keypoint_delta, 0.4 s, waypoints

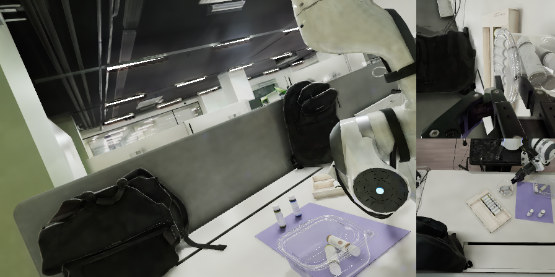R 374 307 624, 47 34 82, -17 94 -29, 22. Camera 413, -2 5 100, 93 36 0

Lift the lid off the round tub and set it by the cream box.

R500501499499503499501495502
